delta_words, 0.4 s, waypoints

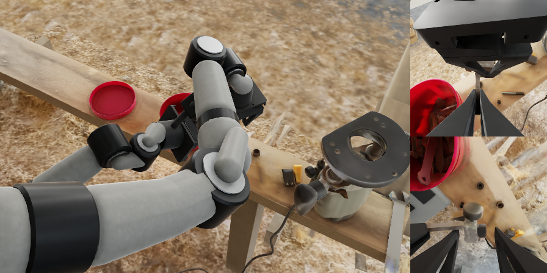R 67 793 594, 0 100 -1, 90 0 43, 45. L 5 787 578, 72 49 49, 49 14 -86, 5. Camera 921, 0 82 58, 100 0 0

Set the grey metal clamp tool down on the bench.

R left 1 up 11 away 1 open 1 L tipaway 0 close 5
